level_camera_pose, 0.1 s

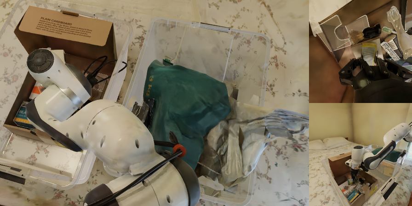R -314 976 390, -9 98 16, -59 8 -80, 42. Camera 958, 0 94 33, 100 0 0
R422744348491598516441508420042

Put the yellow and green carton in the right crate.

R423728345491598516439507421002
